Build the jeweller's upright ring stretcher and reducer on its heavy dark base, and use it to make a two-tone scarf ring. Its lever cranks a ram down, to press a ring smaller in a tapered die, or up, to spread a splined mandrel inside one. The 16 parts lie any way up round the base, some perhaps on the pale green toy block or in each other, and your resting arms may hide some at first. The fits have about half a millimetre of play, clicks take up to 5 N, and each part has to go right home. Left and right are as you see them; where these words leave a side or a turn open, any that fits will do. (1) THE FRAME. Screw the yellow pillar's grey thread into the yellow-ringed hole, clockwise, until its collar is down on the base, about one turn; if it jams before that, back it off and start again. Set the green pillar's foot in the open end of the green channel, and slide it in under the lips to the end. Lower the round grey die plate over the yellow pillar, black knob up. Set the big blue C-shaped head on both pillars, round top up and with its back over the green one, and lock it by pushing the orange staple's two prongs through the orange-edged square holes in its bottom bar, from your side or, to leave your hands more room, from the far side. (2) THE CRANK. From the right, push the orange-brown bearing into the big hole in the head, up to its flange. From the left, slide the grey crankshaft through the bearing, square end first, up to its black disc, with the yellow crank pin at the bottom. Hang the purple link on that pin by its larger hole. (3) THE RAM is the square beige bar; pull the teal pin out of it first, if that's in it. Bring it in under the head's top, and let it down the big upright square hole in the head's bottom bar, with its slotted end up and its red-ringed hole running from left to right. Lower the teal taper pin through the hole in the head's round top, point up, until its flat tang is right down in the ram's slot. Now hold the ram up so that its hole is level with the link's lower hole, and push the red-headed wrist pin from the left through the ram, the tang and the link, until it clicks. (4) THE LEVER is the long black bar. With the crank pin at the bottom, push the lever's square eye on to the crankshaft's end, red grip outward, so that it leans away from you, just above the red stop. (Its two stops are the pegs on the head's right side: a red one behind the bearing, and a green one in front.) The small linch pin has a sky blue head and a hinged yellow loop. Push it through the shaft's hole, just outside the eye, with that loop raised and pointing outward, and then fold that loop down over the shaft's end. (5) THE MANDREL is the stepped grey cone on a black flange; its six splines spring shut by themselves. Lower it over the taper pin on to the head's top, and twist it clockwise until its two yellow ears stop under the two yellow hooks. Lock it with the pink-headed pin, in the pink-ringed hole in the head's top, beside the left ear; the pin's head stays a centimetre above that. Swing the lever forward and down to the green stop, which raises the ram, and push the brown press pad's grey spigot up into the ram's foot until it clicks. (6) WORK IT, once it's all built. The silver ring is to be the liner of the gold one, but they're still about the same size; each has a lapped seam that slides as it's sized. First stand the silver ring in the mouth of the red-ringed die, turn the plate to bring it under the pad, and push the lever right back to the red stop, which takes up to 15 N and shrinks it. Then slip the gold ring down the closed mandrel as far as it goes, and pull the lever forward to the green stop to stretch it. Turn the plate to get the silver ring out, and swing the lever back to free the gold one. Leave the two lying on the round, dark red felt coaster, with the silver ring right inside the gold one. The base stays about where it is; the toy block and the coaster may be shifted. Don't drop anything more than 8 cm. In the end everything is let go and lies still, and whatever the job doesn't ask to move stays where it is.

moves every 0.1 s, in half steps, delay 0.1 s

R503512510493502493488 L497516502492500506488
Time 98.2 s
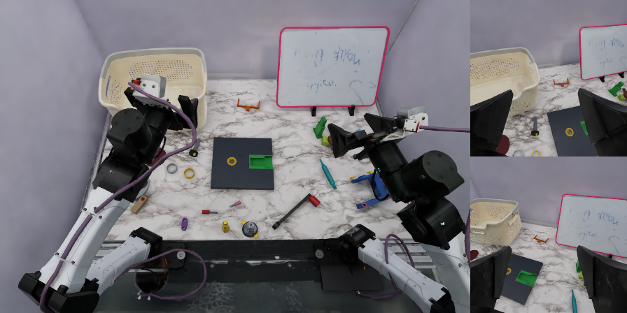C560 R567627349467488594594503534092 L468633372527498596596490473092

R504524522486504488488 L494530505484500512488
R507542537475508479491 L488554504471500518491
R504552544467506472500 L482566503461500525500
R508552541462504468500 L475566493455502527500
R516550536461502469500 L474560484455504527500
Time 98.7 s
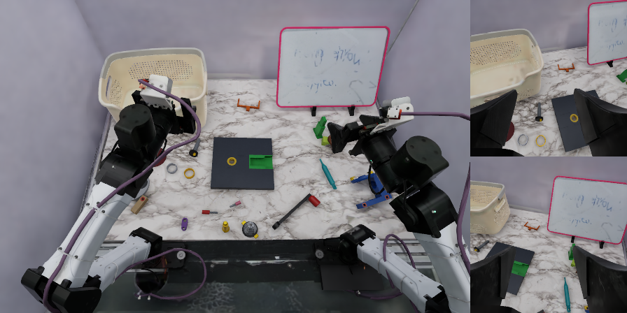C560 R569637357474509596596496526080 L467644373525518595597495476081

R523550528460502472500 L470562472454506525500
R525554524458500476500 L470564465451506525500
R527556517455498478500 L469560456450506523500
R528556515454498481500 L469558451449508522500
R530554508454498484500 L468556442447508518500
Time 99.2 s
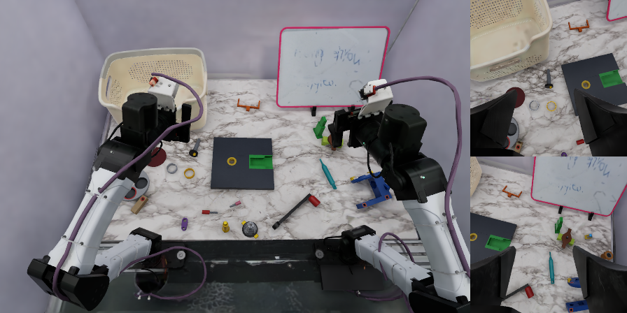C560 R576650364484541590597488522080 L461658370521550584597502475081

R531552502453498487500 L466552436446508517500
R535548494453498492500 L468544427446508514500
R536542492452498495500 L470538423446508514500
R521526488467496499500 L480524438460506509500
R514522485471494501500 L483516438463506507500
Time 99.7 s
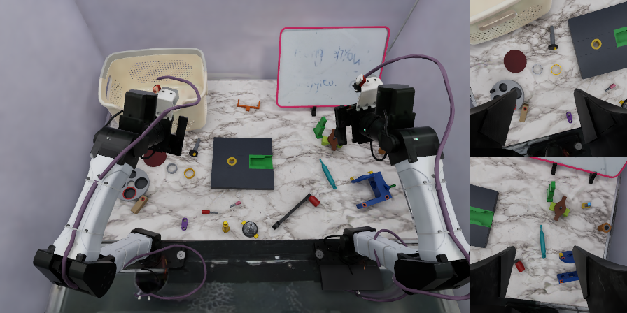C560 R585664367492569572597489521080 L456668359516576564596503473081

R512512482475494503500 L484510443468506503500
R515506487476496505500 L483504446470504502500
R514504492481498504500 L486500456474504501500
R507506490484496504500 L494496467483504500500
R503500488486496505500 L496492478490504500500
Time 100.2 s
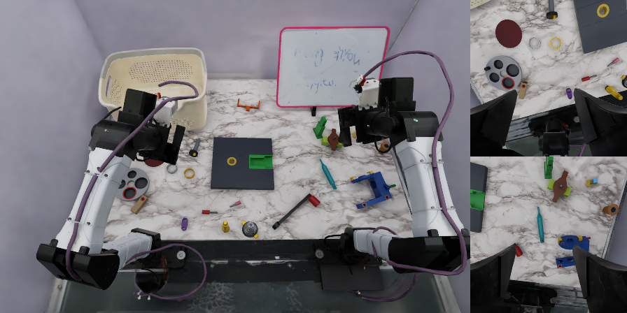C560 R589669365493580559597493521080 L453672352514586549596501472081

R506494491487496507500 L498488487
R507494493487496507500 L500486493
R505496494487496507500 L501484494
R504496492489496505500 L500484497
R500494493492496506500 L500486497
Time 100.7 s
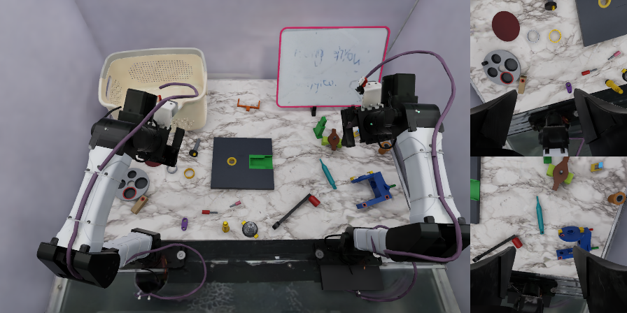C560 R591672364492586550598497520080 L453671351514587547596500471081

R498488494496496505500 L500492497
R495484496501496504500
R492482499503496505500
R493482500503496505500
R493482500503496505500
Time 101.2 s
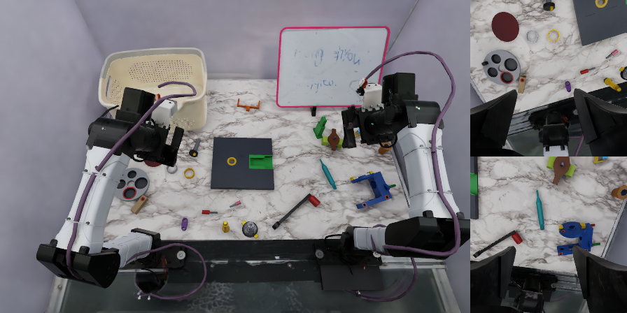C560 R592672363491587548598499520080 L453670350515587547596500470081

R494484502505496504500
R496490501
R497496500
hold
hold
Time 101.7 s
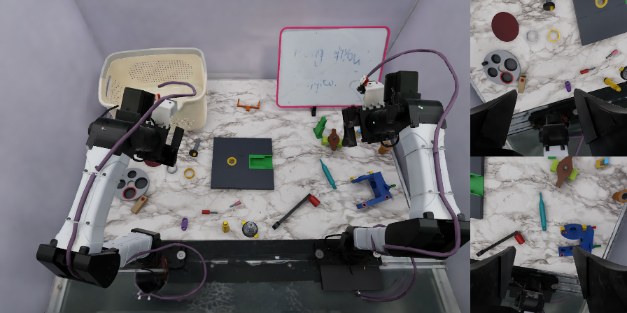C560 R591670363489587549598500522080 L453670350515587547596500470081

hold
hold
L523510498495500496460
L547520491487502495460
L572532483477502492471
L585538474473498493500
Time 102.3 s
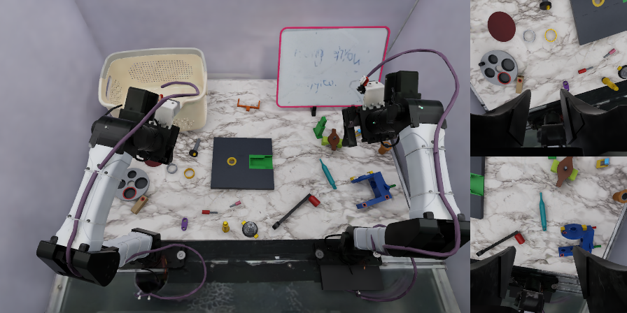C560 R591670363489586549598500522080 L458672350518589543594497467041

L577538470473492493500
L572538460472490495500
L568538454472488498500
L565542451470488502500
L562544443470486507500
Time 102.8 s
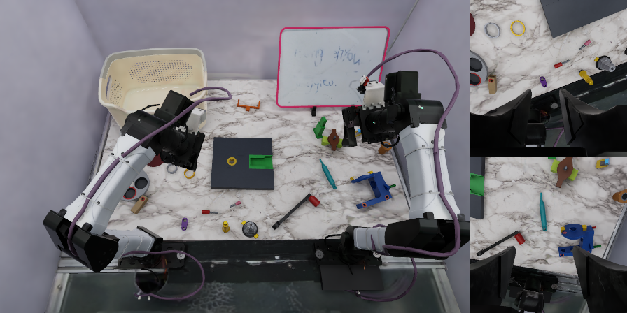C560 R591670363489586549598500522080 L474678344522593528593488466041

L559546438470486509500
L553544437471486511500
L545546433473484514500
L542548428474484519500
L538546426475486520500
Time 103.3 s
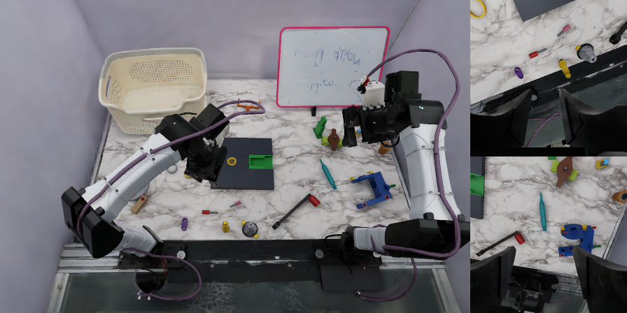C560 R591670363489586549598500522080 L488684334520597514594485469041

L530550422478486524500
L523552419478484528500
L519552420482484530500
L508570428485486528500
L498582442490486527500
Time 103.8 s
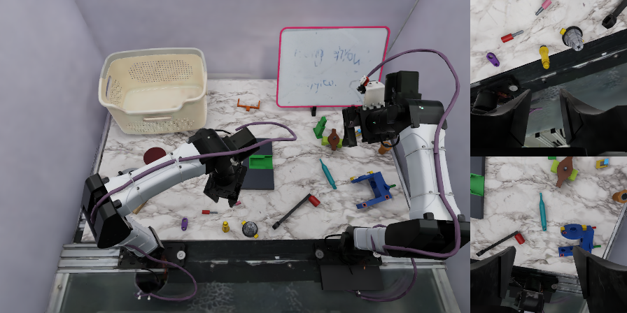C560 R591670363489586549598500522080 L499691320511599503595490472041

L490586455492486523500
L491578477497488517500
L493570490501490512500
L489562495503492508500
L488546497503496508500
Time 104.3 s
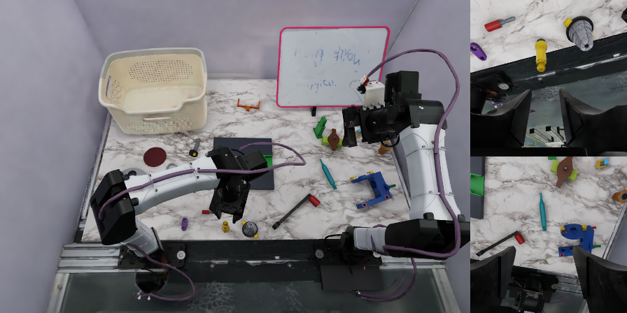C560 R591670363489586549598500522080 L499703315504600499597495476041

L488542497503496508500
L485538496503498508500
L482542496503498510500
L480542492501498512500
L481540494501498512500
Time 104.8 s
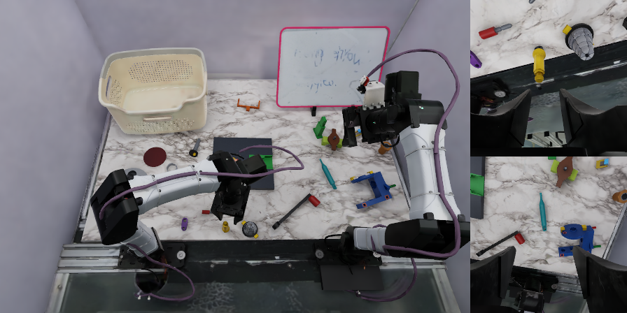C560 R591670363489586549598500522080 L499707316505600500597495477041

L480540492501498512500
L480536492501498512500
L479530491501498512500
L479526491501498512500
L477522492501498512500
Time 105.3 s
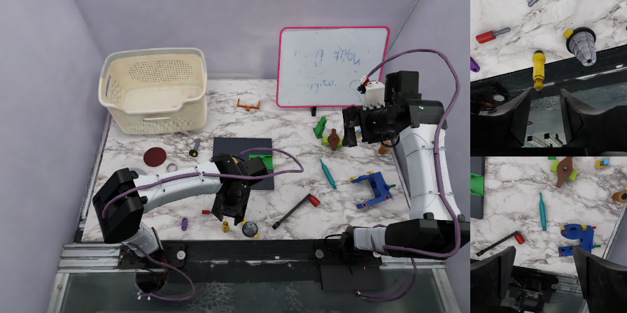C560 R591670363489586549598500522080 L500709316506600500597495477041

L476522490501498512500
L474522491501498512500
L473522490501498512500
L477518492500498510500
L487508495500498507500
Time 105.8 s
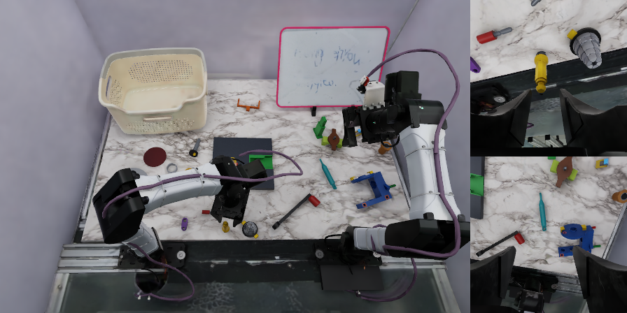C560 R591670363489586549598500522080 L498712315502600500597498477041

L494502499
hold
hold
hold
hold
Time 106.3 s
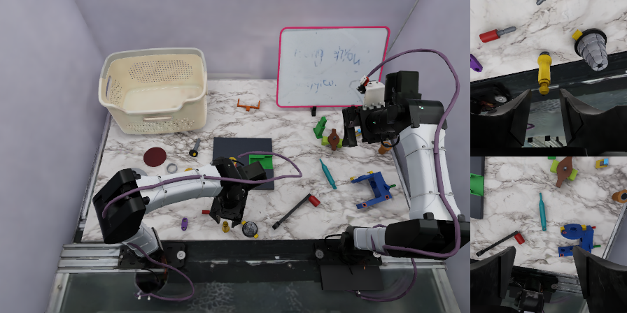C560 R591670363489586549598500522080 L497712315501600501598499478041

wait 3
L496516498498494501495
L497528500497490500495
L497530500497488500500
L507532503499488496500
L513526505503488493500
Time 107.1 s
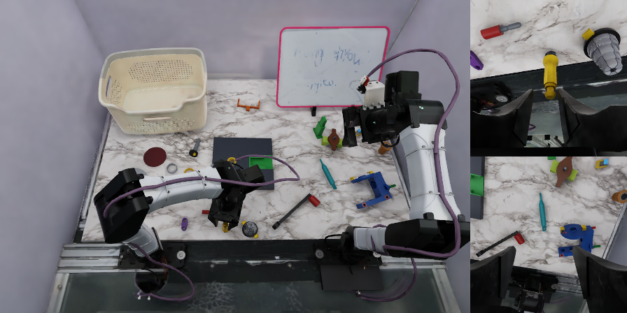C560 R591670363489586549598500522080 L495716313497600499598502481036

L515526507501488492500
L515524507501490492500
L515520507501492492500
L515518507501494492500
L515518507501494494500
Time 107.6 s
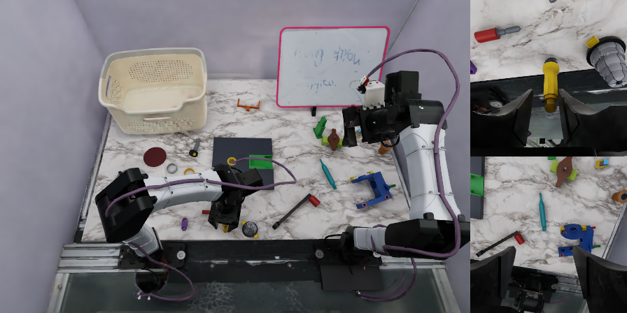C560 R591670363489586549598500522080 L495720313498600499599502485036

L515518507501496494500
L513514508501496494500
L512510506501498494500
L512504506501498492500
L512502506501498494500
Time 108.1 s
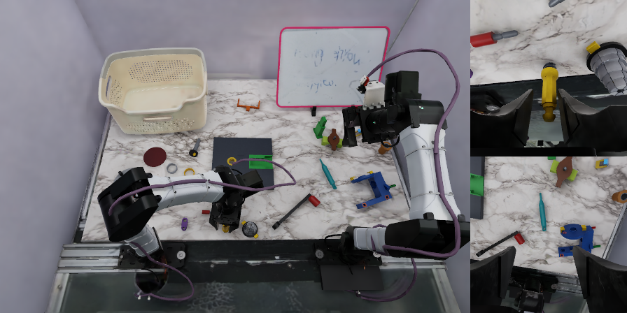C560 R591670363489586549598500522080 L495722313498600499599502486036

L509502506501498494500
L509502506501498494500
L509500506501498494500
L506500505
L504500502
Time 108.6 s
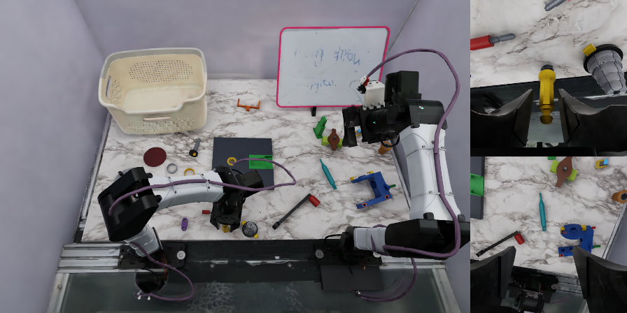C560 R591670363489586549598500522080 L496723314500600500599500486036

hold
hold
hold
L499498498500500500464
L499498498500500500464
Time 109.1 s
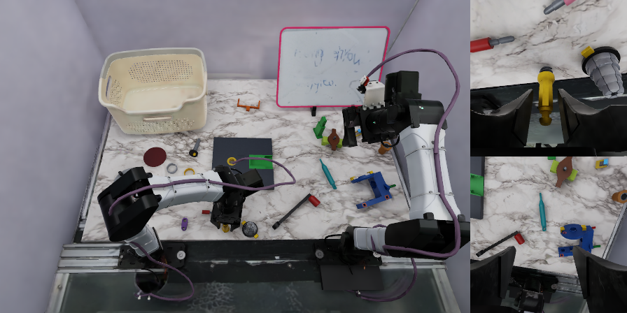C560 R591670363489586549598500522080 L497723314500600500599500487024

L499498498500500500477
L499498498500500500484
L499498498500500500484
L499498498500500500484
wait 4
L499476498
L499454498
L499456498
L504460502
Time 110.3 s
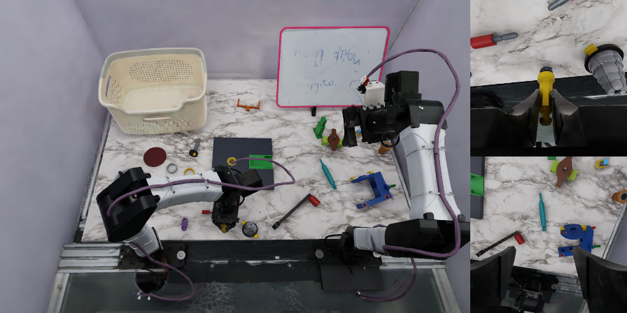C560 R591670363489586549598500522080 L495721314499600500599501487017

L511472505
L511480505
L513482505
L515482507
L515484507
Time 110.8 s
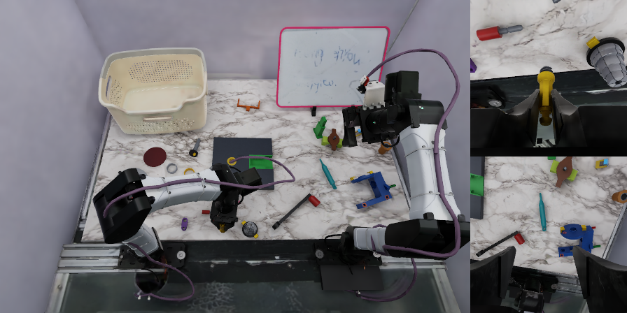C560 R591670363489586549598500522080 L495719314499600500599501487017

L508490504
L503496500
hold
hold
hold
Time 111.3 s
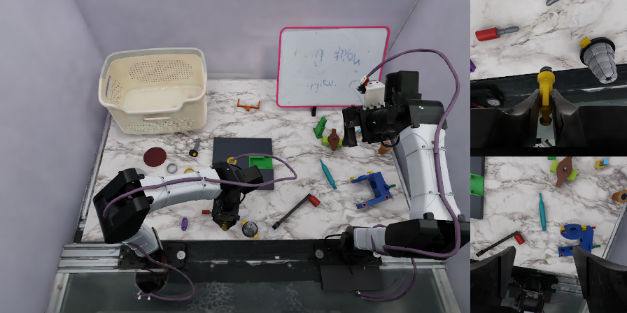C560 R591670363489586549598500522080 L496717314500600500599500487017

hold
L508496511500492500490
L515490524500482500490
L526484543500466500490
L529484561498454501490
L526488567496446505490
L522490568495442506490
